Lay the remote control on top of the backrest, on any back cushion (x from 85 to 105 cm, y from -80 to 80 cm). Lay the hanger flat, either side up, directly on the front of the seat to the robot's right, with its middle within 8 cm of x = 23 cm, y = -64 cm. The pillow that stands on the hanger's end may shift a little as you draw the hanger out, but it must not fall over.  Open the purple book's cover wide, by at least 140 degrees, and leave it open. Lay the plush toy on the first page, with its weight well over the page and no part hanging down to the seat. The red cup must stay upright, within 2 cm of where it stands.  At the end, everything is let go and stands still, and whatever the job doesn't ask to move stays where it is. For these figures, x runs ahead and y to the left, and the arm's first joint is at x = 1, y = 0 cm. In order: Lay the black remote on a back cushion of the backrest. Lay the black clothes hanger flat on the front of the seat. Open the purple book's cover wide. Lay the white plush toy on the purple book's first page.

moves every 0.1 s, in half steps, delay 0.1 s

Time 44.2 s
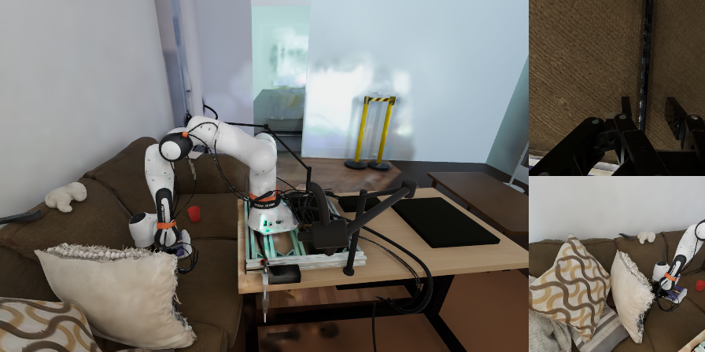C525 R374744475507600503419507442037e419579487

R493532500
R493528500
R493530500
R493532500
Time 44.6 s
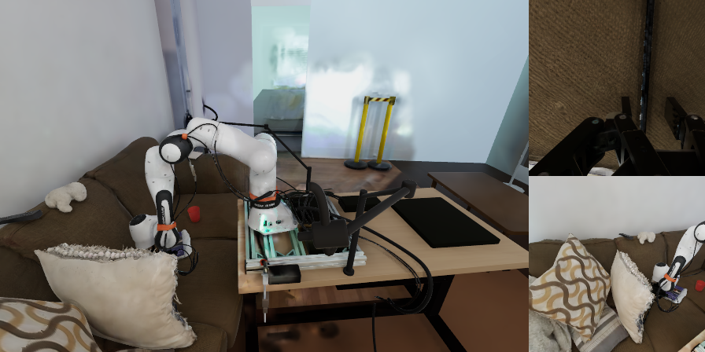C525 R374746475507600503419508442037e418581487

R493528500
R493530500
R493532500
R493528500
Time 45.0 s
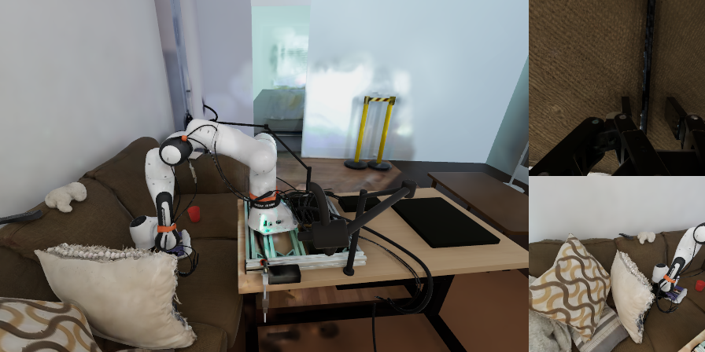C525 R374748475507600503419508442037e418582487

R493530500
R494534499
R496534501
R500500500500500500500
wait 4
R500498500
R500498500500500500463
